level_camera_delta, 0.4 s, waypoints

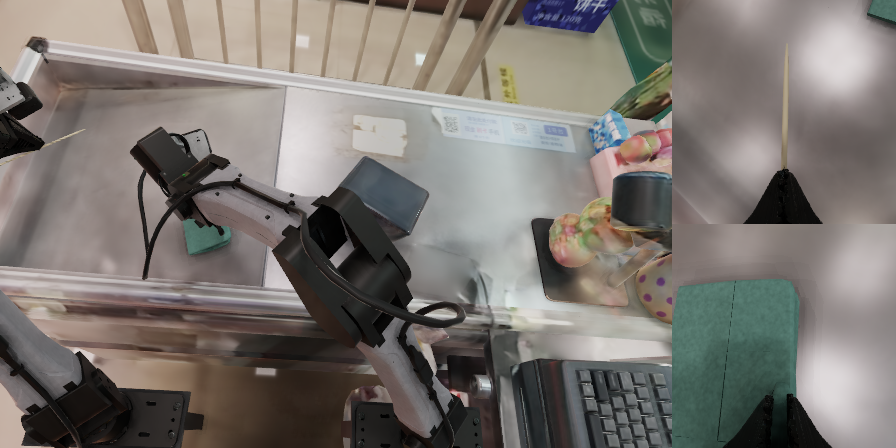R -131 685 396, -3 81 58, 92 -20 33, 9. L -405 618 413, 45 82 36, 63 0 -78, 1. Camera 708, 13 89 44, 99 -14 0

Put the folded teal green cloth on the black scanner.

R460408494501500501491 L500500500500501500499
